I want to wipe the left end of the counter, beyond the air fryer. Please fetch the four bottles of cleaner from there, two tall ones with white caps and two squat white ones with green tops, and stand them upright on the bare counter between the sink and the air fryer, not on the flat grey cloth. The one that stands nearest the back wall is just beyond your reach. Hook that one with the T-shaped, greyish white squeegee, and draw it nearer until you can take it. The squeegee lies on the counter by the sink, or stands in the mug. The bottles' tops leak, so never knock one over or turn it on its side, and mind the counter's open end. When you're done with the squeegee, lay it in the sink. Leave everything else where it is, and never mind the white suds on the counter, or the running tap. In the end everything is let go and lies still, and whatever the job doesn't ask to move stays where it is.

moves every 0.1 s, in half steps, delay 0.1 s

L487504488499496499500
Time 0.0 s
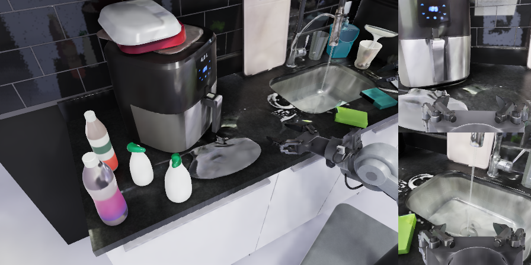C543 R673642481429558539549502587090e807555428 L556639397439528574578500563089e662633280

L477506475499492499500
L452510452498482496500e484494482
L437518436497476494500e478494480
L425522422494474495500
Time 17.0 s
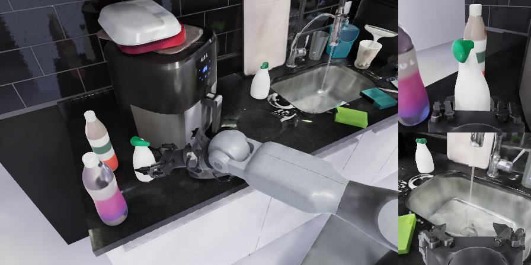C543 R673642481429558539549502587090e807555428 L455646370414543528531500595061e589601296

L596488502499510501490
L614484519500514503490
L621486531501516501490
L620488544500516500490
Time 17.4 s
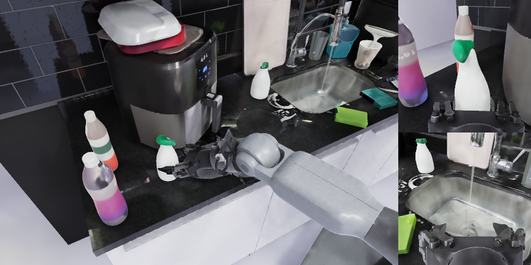C543 R673642481429558539549502587090e807555428 L471645370416543532536501593061e594604283

L615490550500514500490
L612494558500514500490e532522481
L611496560500514500490e529524489
L612496561503514500490
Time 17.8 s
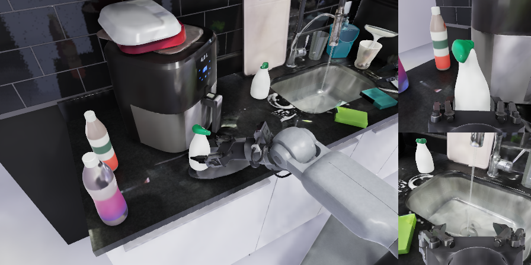C543 R673642481429558539549502587090e807555428 L497644381420543541546501589061e601607275

L612496561501514501490
L613500564500514500490
L611500566500516500490
L604500570500516500490
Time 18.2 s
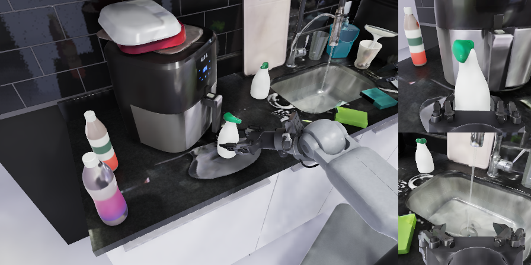C543 R673642481429558539549502587090e807555428 L519643393424542549554501584061e606612275

L602502576500514500490
L596500584500514500490
L589496589500516500490
L580496594500516500490
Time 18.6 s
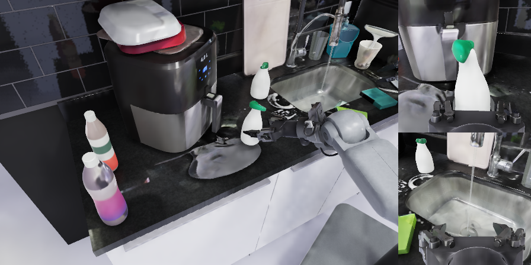C543 R673642481429558539549502587090e807555428 L539644409430543556563501578061e608617282

L577500596500514500490
L573502598500514500490
L570506598499514501490e493508572
L567504601500514503490e491504574
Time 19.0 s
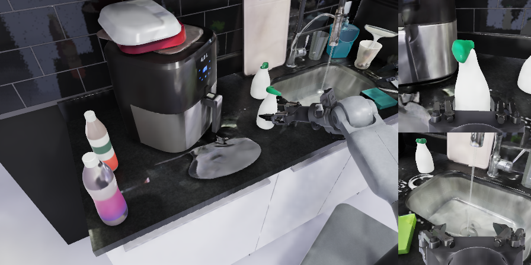C543 R673642481429558539549502587090e807555428 L555645429436543564571500571061e610622296

L567504601500514500490
L567504598500514500490
L564504593499514501490
L549522570499510501490
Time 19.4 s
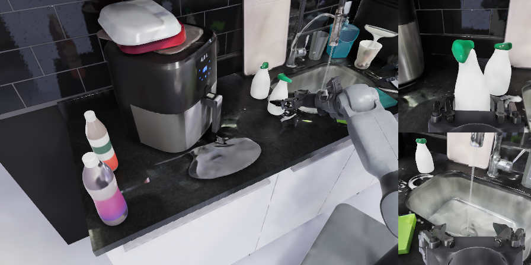C543 R673642481429558539549502587090e807555428 L569645450443542570577500563061e609623310

L533536550499508501490
L513544521e491492516
L504536507e486490506
L499518501
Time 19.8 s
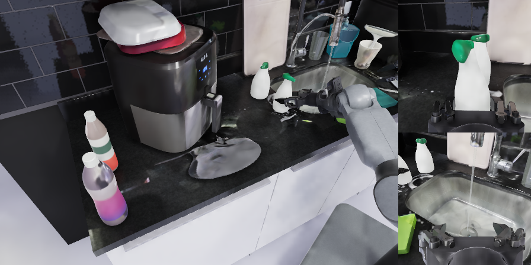C543 R673642481429558539549502587090e807555428 L576651459446543573581500559061e610623318

L500506500
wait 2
L501502501
L501504501
L501504501500500500529
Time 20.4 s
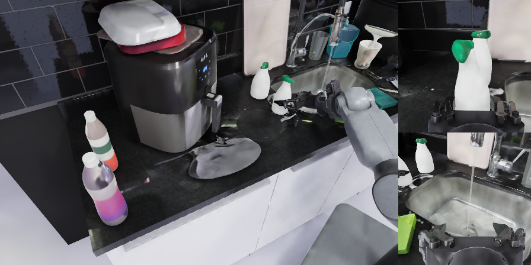C543 R673642481429558539549502587090e807555428 L575653459446542573580501560061e609622318

L500504500500500500529
L503506500499500499522
L503510497499500499506
L503510497
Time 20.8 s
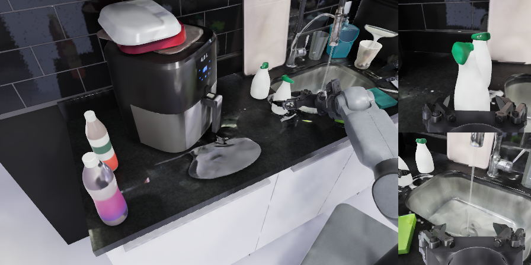C543 R673642481429558539549502587090e807555428 L575653459446542573580500560088e609622318

L503510497
L501508499
L514502483
L526496467
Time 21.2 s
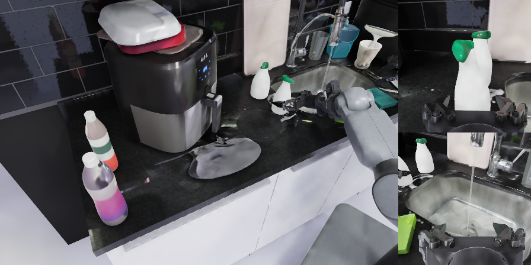C543 R673642481429558539549502587090e807555428 L575653458446542573580501560088e610622317

L545490443
L560484427
L540484422500498500500
L512482423501496501500
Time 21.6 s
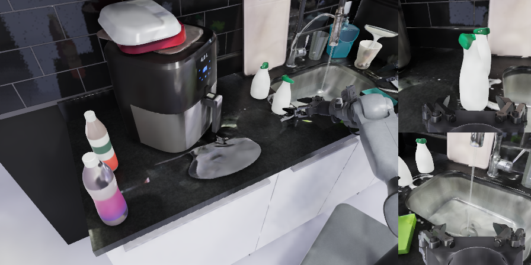C543 R673642481429558539549502587090e807555428 L583652446445543572580501561088e611624306

L459482421501490501500
L425482419501486501500
L404478416503482503500
L402482411501482501500
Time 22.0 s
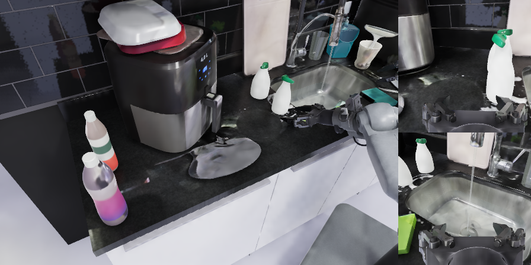C543 R673642481429558539549502587090e807555428 L573649429439542567575501567088e609621292

L401482410501482501500
L399480411503482503500
L401482413503482503500
L401484413501480501500e501476449
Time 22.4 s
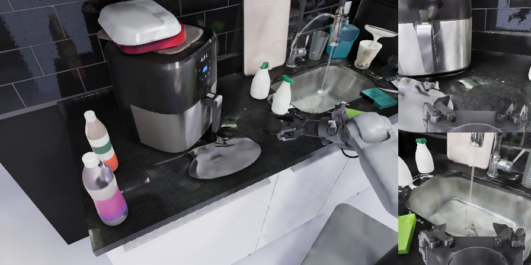C543 R673642481429558539549502587090e807555428 L553646410430540559565501576088e606614279

L401482413500482503500e504478455
L401486410500482503500
L396486406501480501500
L396486409501480501500
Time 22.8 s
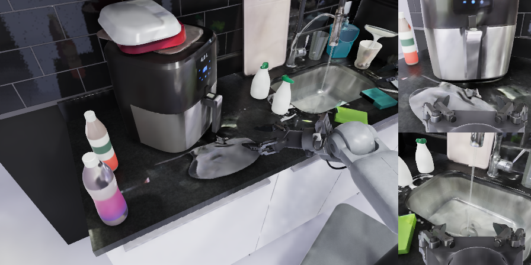C543 R673642481429558539549502587090e807555428 L532643392422539550554501584088e606608269

L396484409500482503500
L398486407500482503500
L396486406500480503500e505488480
L398486407500480503500e507494487
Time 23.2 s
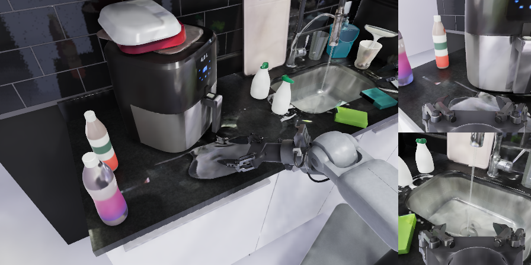C543 R673642481429558539549502587090e807555428 L512639373416537539543501590088e604602263

L396488406501480501500
L395486405501480501500
L395484405500480503500
L395482407500480503500
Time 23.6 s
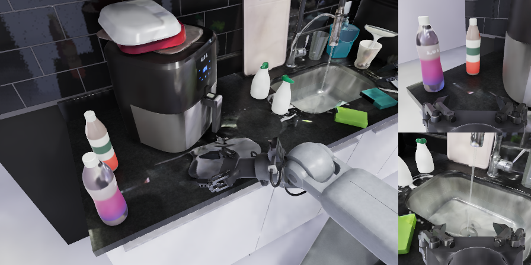C543 R673642481429558539549502587090e807555428 L491637355411536528530501595088e604599261

L402484411500482503500
L408484417500484503500e492506514
L431488436501486501500e496510516
L453494456503490500500
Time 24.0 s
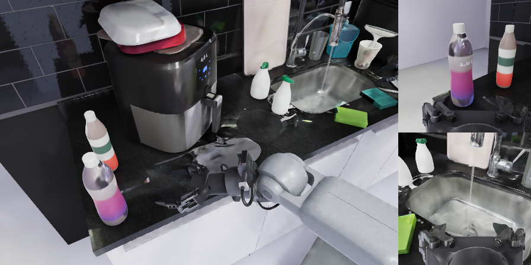C543 R673642481429558539549502587090e807555428 L473634338408535517519502598088e602598262

L477498481
L491498492
hold
hold
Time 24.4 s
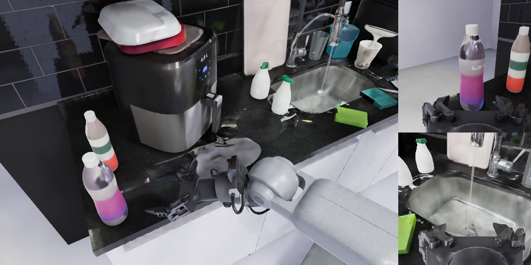C543 R673642481429558539549502587090e807555428 L469634334407535515516501599088e600599264

hold
L482498502
L465500505
L438506508
L420512510
L412510506
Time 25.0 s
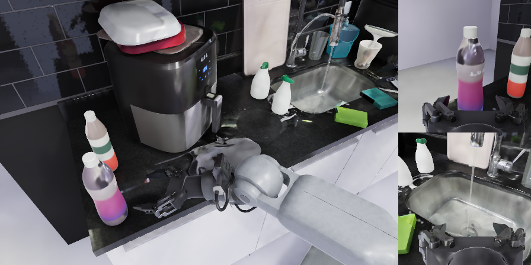C543 R673642481429558539549502587090e807555428 L461634336407534516517500599088e598600269

L414510504
L425510504
L434508501
L446508499
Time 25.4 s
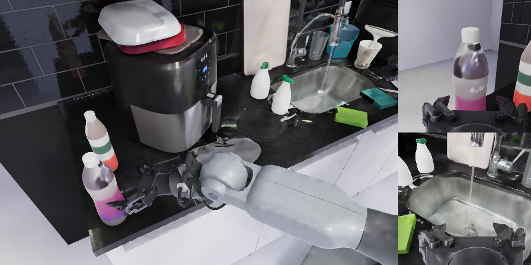C543 R673642481429558539549502587090e807555428 L443635339407534516517500599088e589598286

L458506499
L479506496497498500466
L493502496499498501466
L500502497500500500476
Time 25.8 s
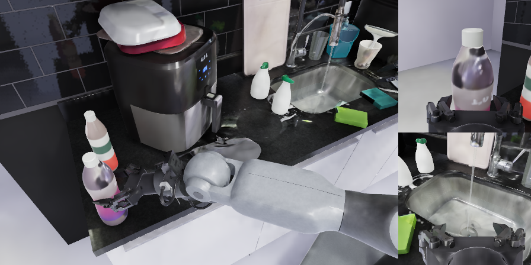C543 R673642481429558539549502587090e807555428 L436635339407534515516501599076e585595294

L500502500500500500483
L500502500500500500483
L500502500500500500483
L507486498
L513472498
L513458501
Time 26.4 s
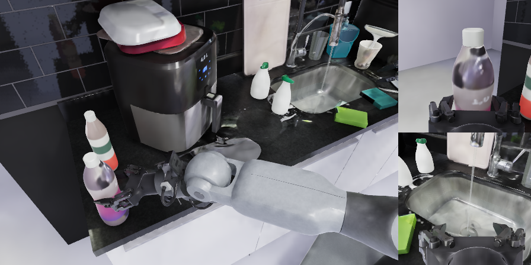C543 R673642481429558539549502587090e807555428 L437635339408535515516501599073e585596292

L510446504
L504458504
L499474504
L497486503
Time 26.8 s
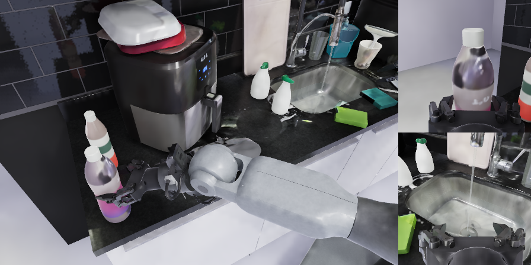C543 R673642481429558539549502587090e807555428 L439630339408535515516501599073e586595288

L496486502
L496486502
L496486502
L497486500
L499488501
L497492500
hold
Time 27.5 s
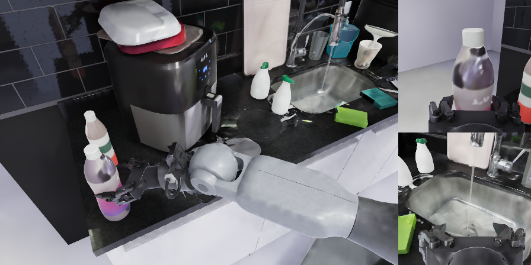C543 R673642481429558539549502587090e807555428 L439629339407535515516501599073e586595288

hold
hold
L517502511
L535500521500504500490
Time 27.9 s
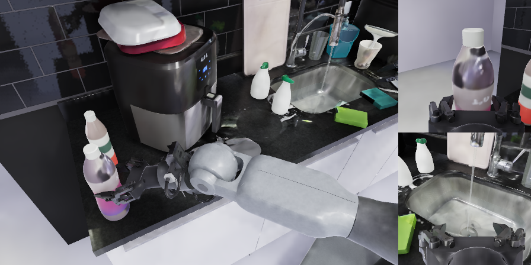C543 R673642481429558539549502587090e807555428 L439628339407534515516501599073e586595288

L567500546500512500490
L587496556500514500490
L602496573500516500490
L609494577500516500490
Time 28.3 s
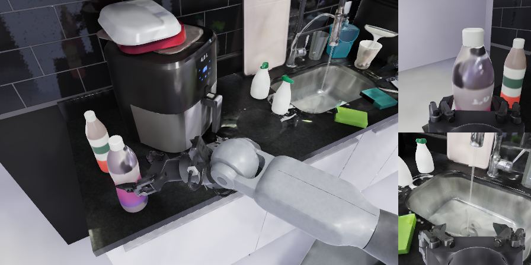C543 R673642481429558539549502587090e807555428 L453628347408534520522501598073e591599280

L610494575500516500490
L609494574500516500490e533522473
L610494573500518500490e532524481
L610494573500516500490
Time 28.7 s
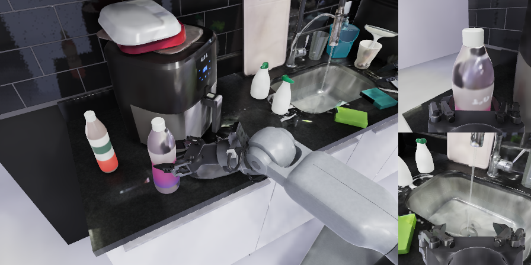C543 R673642481429558539549502587090e807555428 L475628362411535530532501595073e597602273

L610494573500516500490
L611494574501516499490
L613500573500516500490
L613500575500518500490
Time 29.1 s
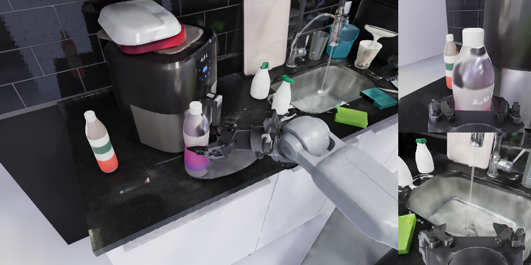C543 R673642481429558539549502587090e807555428 L496626375415534539542501591073e602606271

L611500574500516500490
L611496571500516500490
L605500581500518497490
L595500589499516499490
